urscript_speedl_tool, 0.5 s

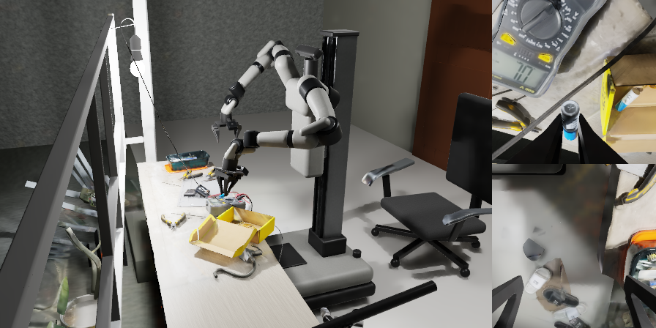R -94 677 2209, 2 100 -1, -94 1 -35, 89. L -82 718 1643, -19 95 -25, 81 1 -59, 13. Camera 816, 0 34 94, 100 0 0

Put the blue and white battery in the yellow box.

speedl(in_tool([0.000, 0.000, 0.000, 0.00, 0.00, 0.00]), a=5) # right
rq_move(3) # right
speedl(in_tool([-0.103, 0.196, 0.056, -0.06, 0.01, -0.18]), a=5) # left
rq_move(241) # left
